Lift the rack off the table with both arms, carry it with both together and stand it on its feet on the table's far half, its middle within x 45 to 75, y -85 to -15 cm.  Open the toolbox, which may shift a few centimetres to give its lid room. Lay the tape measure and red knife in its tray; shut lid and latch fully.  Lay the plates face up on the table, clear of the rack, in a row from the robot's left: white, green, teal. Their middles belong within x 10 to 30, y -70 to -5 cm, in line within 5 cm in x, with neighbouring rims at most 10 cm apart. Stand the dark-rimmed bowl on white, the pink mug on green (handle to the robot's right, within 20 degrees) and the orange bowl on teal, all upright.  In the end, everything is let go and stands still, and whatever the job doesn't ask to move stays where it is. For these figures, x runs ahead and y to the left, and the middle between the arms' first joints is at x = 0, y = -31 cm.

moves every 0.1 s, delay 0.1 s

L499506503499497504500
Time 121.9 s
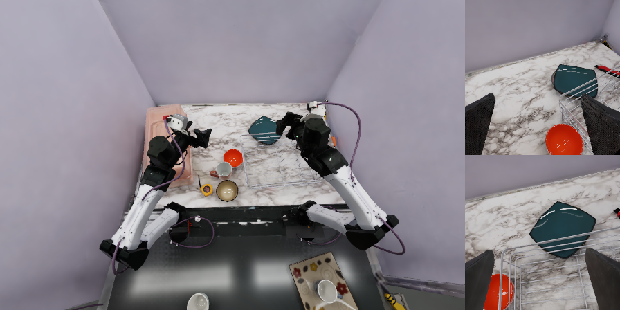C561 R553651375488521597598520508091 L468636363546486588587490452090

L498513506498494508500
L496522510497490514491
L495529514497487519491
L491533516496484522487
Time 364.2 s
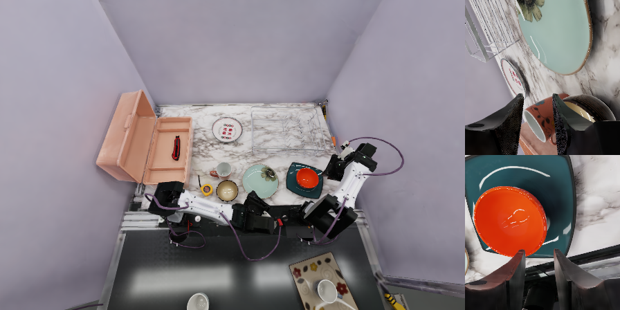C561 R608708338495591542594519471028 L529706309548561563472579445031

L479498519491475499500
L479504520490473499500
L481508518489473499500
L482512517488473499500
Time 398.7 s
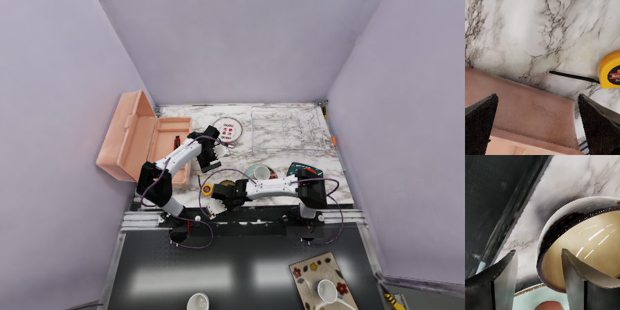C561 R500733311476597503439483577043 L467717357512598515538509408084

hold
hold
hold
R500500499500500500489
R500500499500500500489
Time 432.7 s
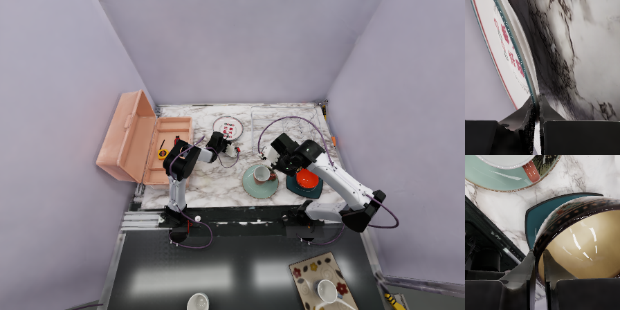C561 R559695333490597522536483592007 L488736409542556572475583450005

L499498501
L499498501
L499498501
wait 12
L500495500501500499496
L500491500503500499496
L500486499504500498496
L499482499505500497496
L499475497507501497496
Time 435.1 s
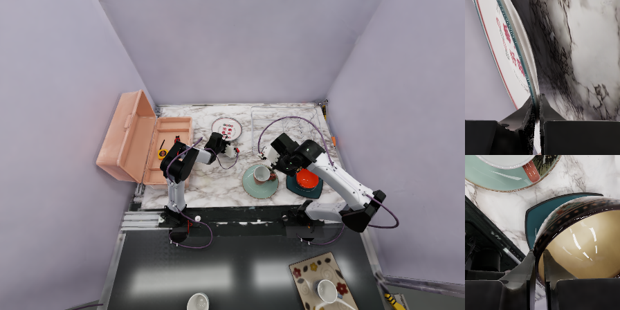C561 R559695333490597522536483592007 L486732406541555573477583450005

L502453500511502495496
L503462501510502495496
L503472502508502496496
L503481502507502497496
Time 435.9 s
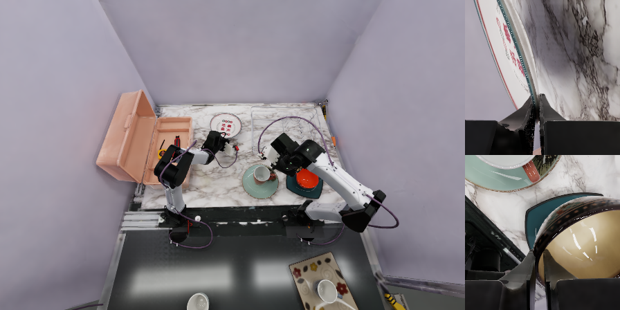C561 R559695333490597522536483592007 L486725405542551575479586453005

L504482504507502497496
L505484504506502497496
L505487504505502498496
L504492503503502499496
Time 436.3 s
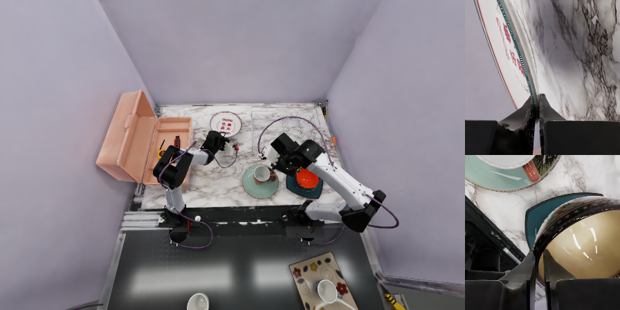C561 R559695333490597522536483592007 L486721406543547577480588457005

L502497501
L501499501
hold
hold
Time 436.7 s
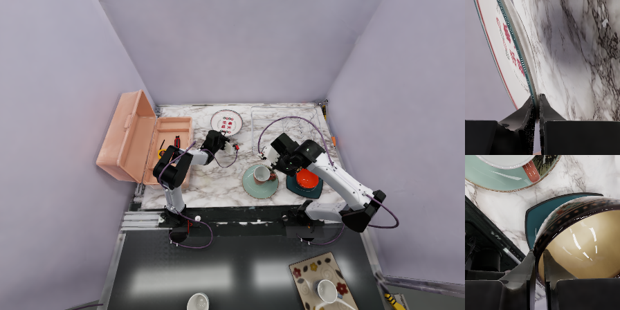C561 R559695333490597522536483592007 L487720406545546577480589459005

hold
hold
L500497490500499500496
L499494480500498500496
L497491467499496500496
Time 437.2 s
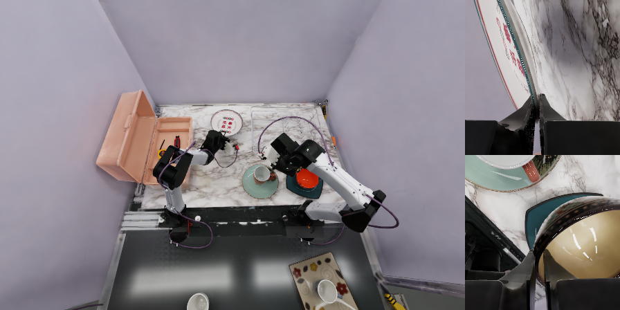C561 R559695333490597522536483592007 L487719405545545577480589459005

L497490458499495500496
L496492455498493500496
L492498454496492501496
L488503455494490502496
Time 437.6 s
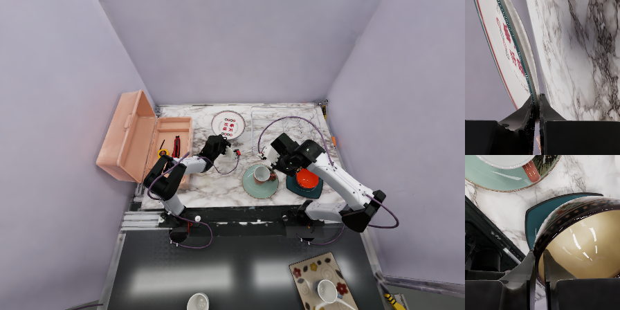C561 R559695333490597522536483592007 L490712393547541578481591464005

L485507455493490503496
L484509455492489504496
L484511455492489504496
L484515458492489504496
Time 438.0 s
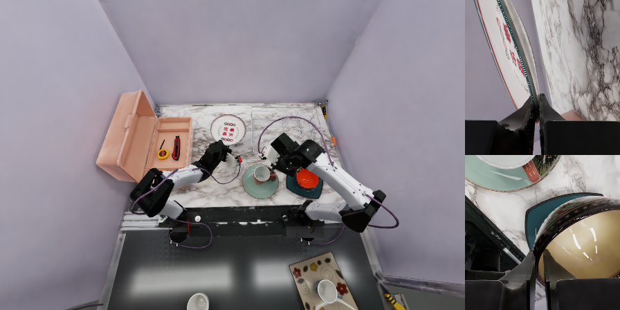C561 R559695333490597522536483592007 L490706380545540580483592464005

L484519461492489505496
L483524464492488506496
L482526465492488507496
L481526465493488507496
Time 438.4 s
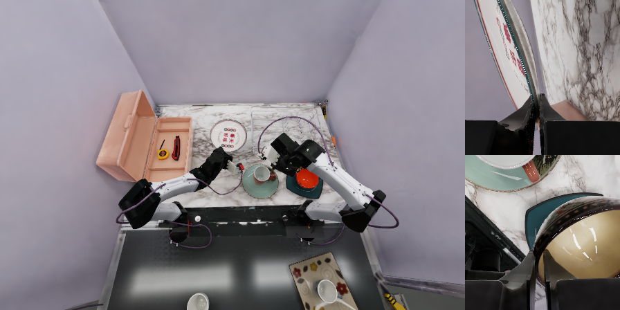C561 R559695333490597522536483592007 L492703367544540581486592462005

L480524466494488507496
L480522466494487507496
L479522467495487507496
L478522467495486508496
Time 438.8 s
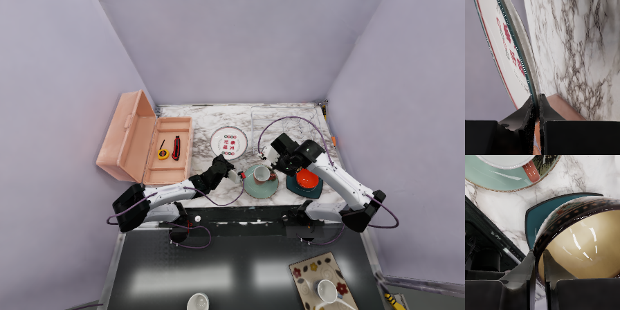C561 R559695333490597522536483592007 L493703356543541581488591461005

L476524467495486509496
L475524468496485511496
L474523469497485511496
L472521471498485512496
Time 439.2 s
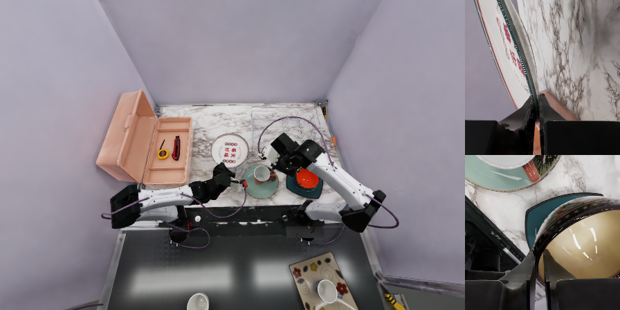C561 R559695333490597522536483592007 L494704346543542580490590458005

L471517473499484511496
L470513476501484511496
L471508477503484510496
L472505480504484510496
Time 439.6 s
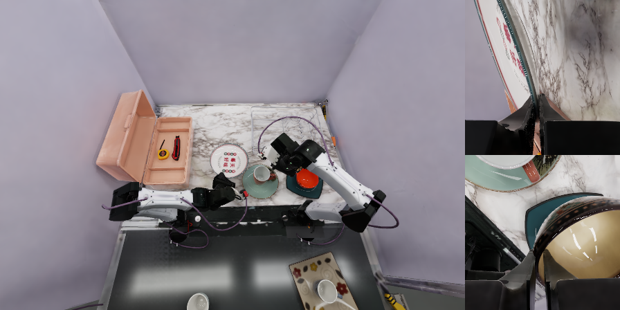C561 R559695333490597522536483592007 L494709335540547578490587452005

L472504482506484512496
L470505484507484514496
L468504486508484515496
L467503488510485515496
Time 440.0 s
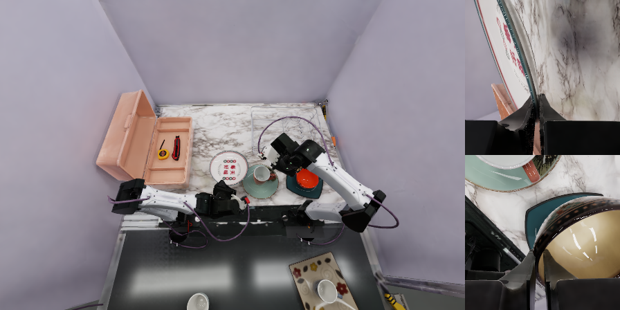C561 R559695333490597522536483592007 L494711325538552577495584446005

L467501491512486515496
L466502494514487515496
L466504497515489515496
L467505502516491515496
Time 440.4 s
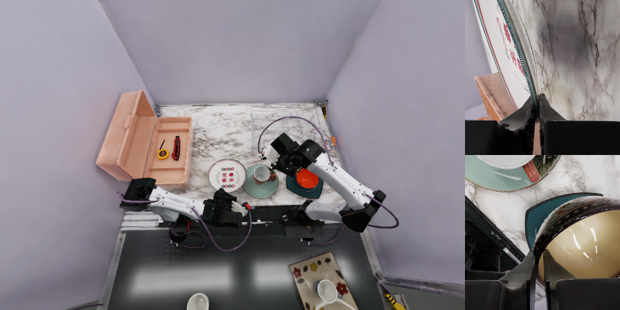C561 R559695333490597522536483592007 L493716318533556576498581441005

L468506506517492515496
L469507510518494515496
L468510512518495517496
L467512514518497518496
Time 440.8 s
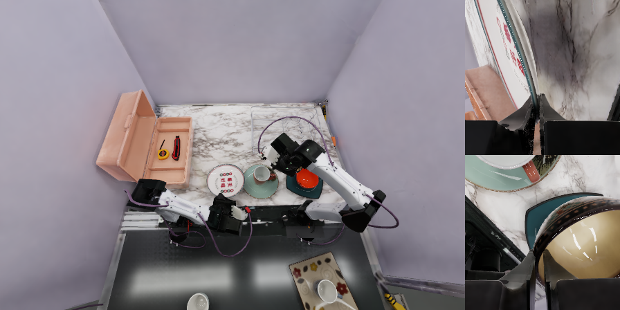C561 R559695333490597522536483592007 L493721315531557576502579439005

L467514515518497518496
L468512515518498518496
L469508515517499518496
L470505516517499517496
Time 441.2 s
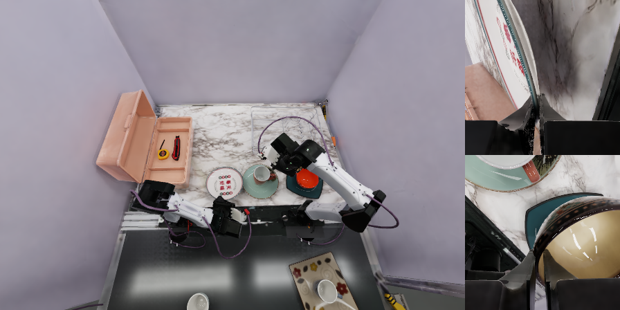C561 R559695333490597522536483592007 L492728314529558576502579439005

L469503517516499518496
L469504518516499519496
L468504518516499520496
L467502518516499520496
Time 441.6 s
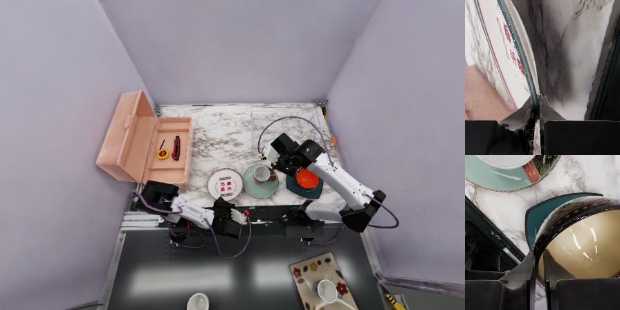C561 R559695333490597522536483592007 L492730313530558576504579439005

L466502518516499521496
L466503519515499521496
L465502519515499521496
L465504518515499521496
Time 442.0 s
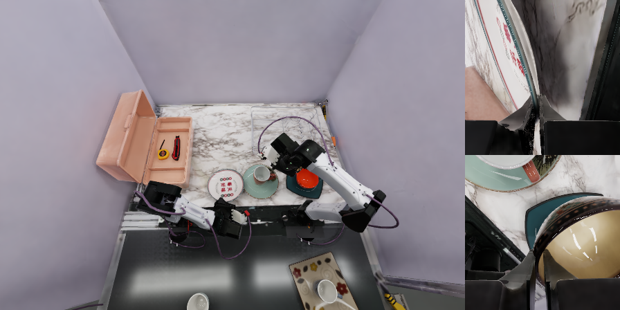C561 R559695333490597522536483592007 L493732313531557576504579439005

L465507517514499521496
L465507517514499521496
L465505516513499521496
L465504515512498520496
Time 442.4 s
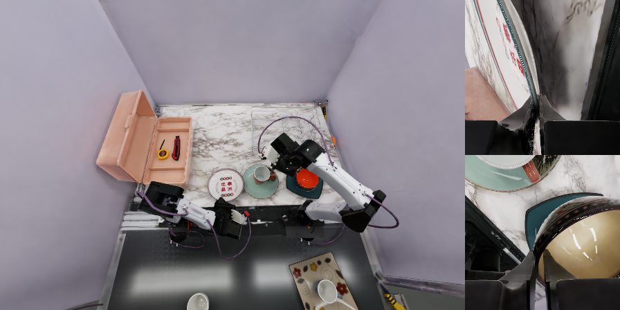C561 R559695333490597522536483592007 L493733314531556577502581441005

L465503515511498520496
L466503515511498520496
L465503515511498520496
L467502514511498519496
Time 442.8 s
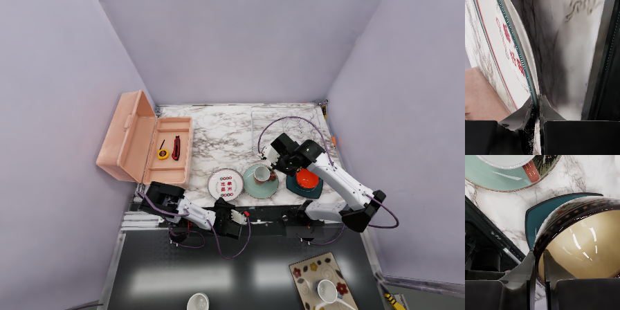C561 R559695333490597522536483592007 L491734315529555578500582442005

L470500512509498516496
L477497509506498513496
L482494507505499510496
L486493505504499509496
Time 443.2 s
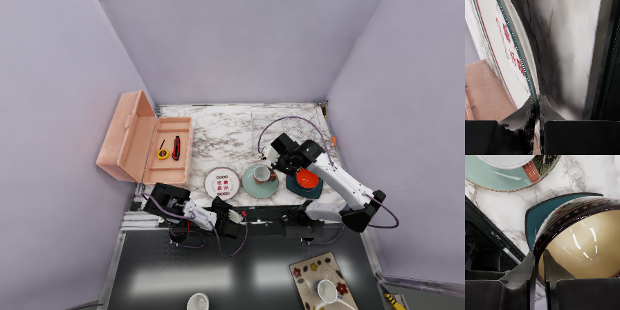C561 R559695333490597522536483592007 L487736316524554581496584446005

L489494504504500508496
L491494504504501508496
L494494503503501506496
L497495502503501504496
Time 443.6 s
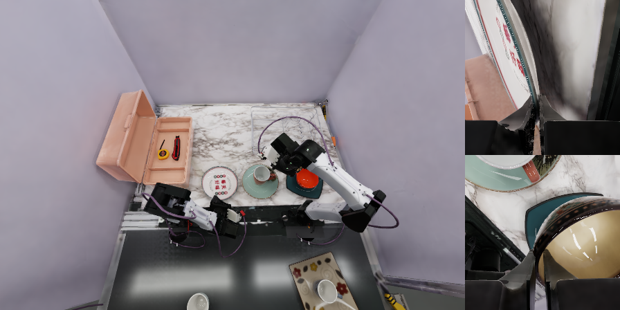C561 R559695333490597522536483592007 L485736317521554582492584447005

L499495502502501502496
L502496501
L503497501
L504497500
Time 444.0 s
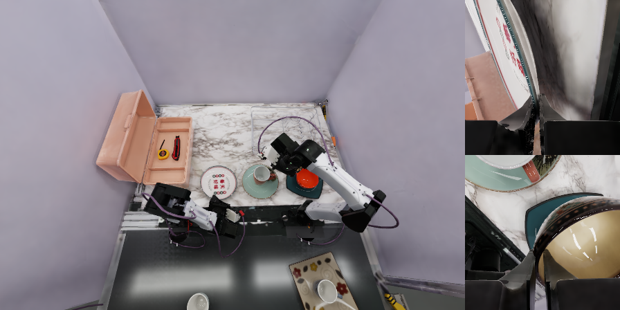C561 R559695333490597522536483592007 L483735317519553582490584447005

L504497500
L504497500
L504497500
L503497500
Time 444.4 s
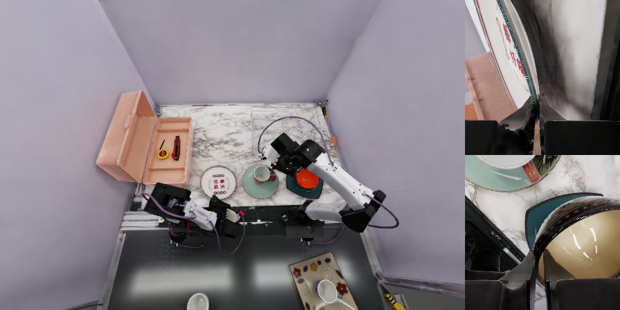C561 R559695333490597522536483592007 L483735317519553582489584448005

L503498500
L503498500
L503498500
L503499500
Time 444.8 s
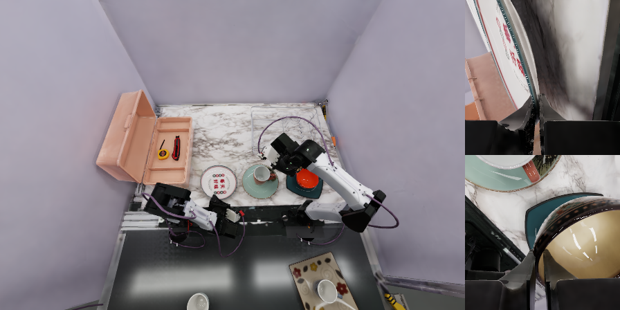C561 R559695333490597522536483592007 L483735318520553583489585448005

L503499499
L502500499
hold
hold
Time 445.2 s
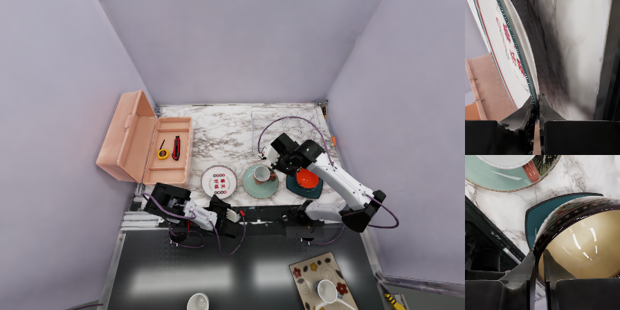C561 R559695333490597522536483592007 L484735318520552583489585449005

hold
L501501500
L500503500
L500504500
L500505500
L498504500
L497504501
